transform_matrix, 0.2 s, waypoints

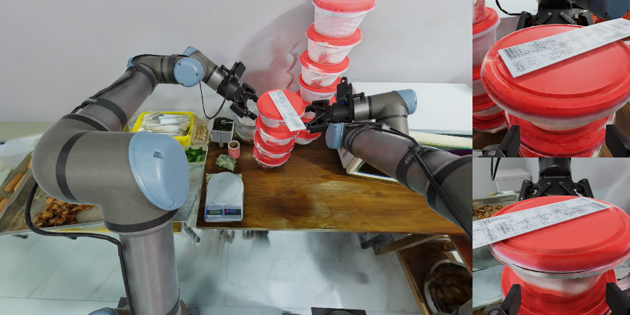R 633 -200 286, 23 89 -39, 97 -26 0, 88. L 669 -58 288, -23 -81 -54, -96 26 1, 88. Camera 80 -4 767, 60 4 -80, 4 -100 -2
right matrix: 0.104 0.967 0.234 0.633 0.379 -0.256 0.889 -0.200 0.919 -0.003 -0.393 0.286; gripper: 0.088
left matrix: -0.137 -0.965 -0.225 0.669 -0.523 0.263 -0.811 -0.058 0.841 0.007 -0.540 0.288; gripper: 0.088

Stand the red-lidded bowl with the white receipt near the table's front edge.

right matrix: 0.104 0.967 0.234 0.635 0.379 -0.256 0.889 -0.192 0.920 -0.004 -0.393 0.285
left matrix: -0.138 -0.965 -0.224 0.667 -0.522 0.263 -0.812 -0.067 0.842 0.005 -0.540 0.287
